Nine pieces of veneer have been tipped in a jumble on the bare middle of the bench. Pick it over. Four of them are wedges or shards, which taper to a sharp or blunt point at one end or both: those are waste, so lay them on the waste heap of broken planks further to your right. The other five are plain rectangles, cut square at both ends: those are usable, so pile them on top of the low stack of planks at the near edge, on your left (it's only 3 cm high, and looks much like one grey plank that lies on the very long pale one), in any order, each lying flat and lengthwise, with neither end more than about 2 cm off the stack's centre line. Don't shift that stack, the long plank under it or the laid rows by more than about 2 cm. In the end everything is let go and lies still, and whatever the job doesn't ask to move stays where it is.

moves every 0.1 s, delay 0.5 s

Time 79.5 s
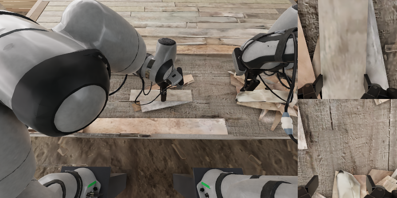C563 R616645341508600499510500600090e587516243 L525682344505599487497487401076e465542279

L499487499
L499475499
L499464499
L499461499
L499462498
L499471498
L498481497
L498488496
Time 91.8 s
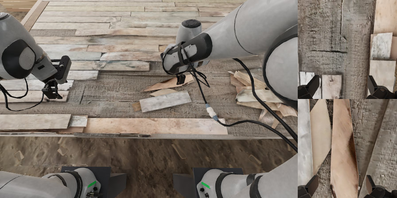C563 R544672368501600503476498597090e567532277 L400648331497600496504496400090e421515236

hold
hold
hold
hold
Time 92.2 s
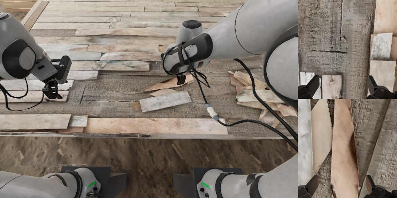C563 R544672368501600503475498597090e567532277 L401647331497600496504496400090e421515236

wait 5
R501506501501499500493
R502513501502499500493
R503522502503498501493
R504530501503497501500
R504531502
R503528502
R501522503
R500516504
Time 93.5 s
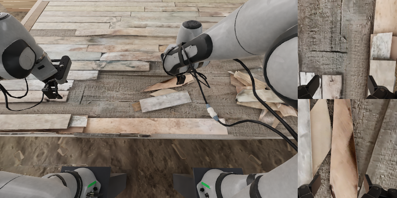C563 R544673368501600505474496597083e567532278 L401647331497600496503496400090e421515236

R499512504
R499511504
R499511504
R499511504
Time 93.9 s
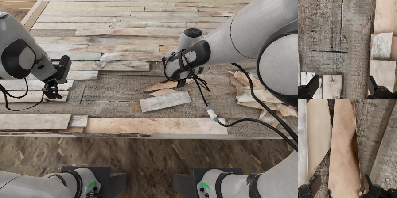C563 R546679368500600506473494596083e567534280 L401647331497600496503496400090e421515236

R499511504
R499511504
R499510505
R499509505
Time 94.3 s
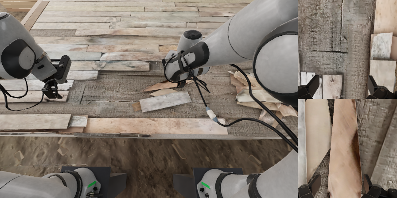C563 R545680368500600506473494596083e567535281 L401647331497600496503496400090e421515235

R500506505
R500503504
R500500502
hold
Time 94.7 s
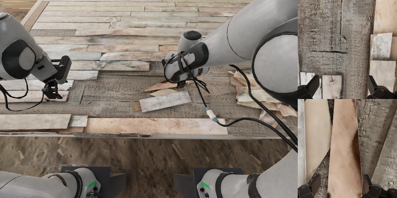C563 R545681368500600506472494596083e567535281 L401647331497600496503496400090e421515235

R501498499500500499471
R501498499500500499471
R501498498500500499472
R502500495499500499488
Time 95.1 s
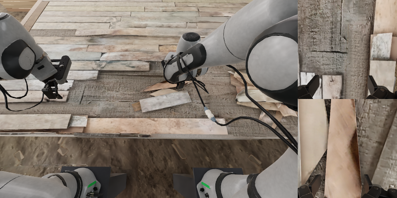C563 R545684369500600506472494596083e567537283 L401647331497600496503496400090e421515235

R503501494499500499489
R502500495499500499489
R502500495499500499489
R502500495
